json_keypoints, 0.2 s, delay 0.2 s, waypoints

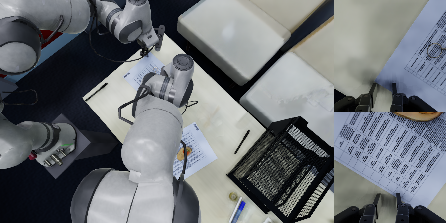R 576 18 14, 3 1 -100, 86 51 3, 28. L 636 304 13, -3 -1 -100, -86 -51 3, 29. Camera 340 -113 852, 14 12 -98, 67 -75 0
{"right": {"points": [573.3, 16.9, 134.3, 555.7, 5.6, 13.7, 597.1, 30.2, 15.0]}, "left": {"points": [639.3, 305.5, 133.4, 614.7, 291.4, 14.3, 656.5, 316.4, 12.7]}}

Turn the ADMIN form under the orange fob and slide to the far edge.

{"right": {"points": [587.0, 12.0, 134.6, 570.9, 0.3, 13.8, 610.0, 28.2, 15.5]}, "left": {"points": [625.1, 305.2, 132.7, 601.2, 288.9, 13.8, 640.5, 317.0, 11.9]}}
